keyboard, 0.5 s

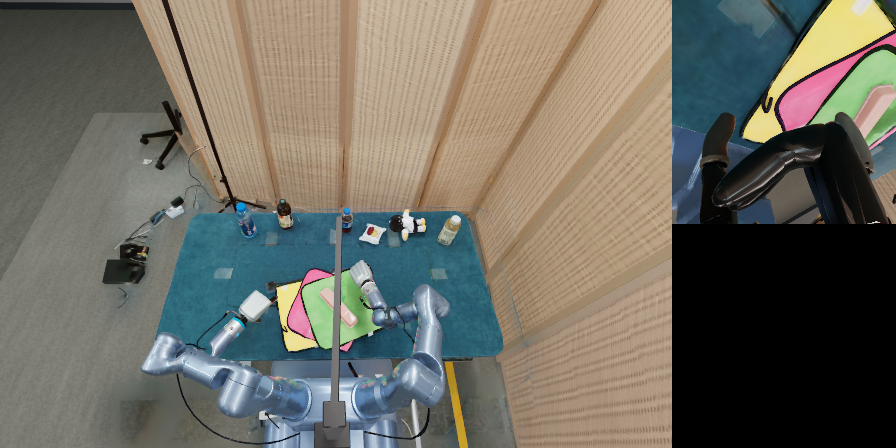R 135 1349 607, 0 100 0, -54 0 84, 71, tips -33 88 121, -44 146 135, -48 85 91, -60 85 75, -70 83 58. L -251 1303 458, 44 90 -1, 62 -30 73, 84, tips 36 74 131, 51 148 135, 49 82 88, 57 80 67, 73 82 57. Camera 1418, 1 83 55, 100 -1 0

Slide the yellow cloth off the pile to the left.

R> d3 s63 q8 z9 L> d7 f34 w45 i5 e18 j15 x3
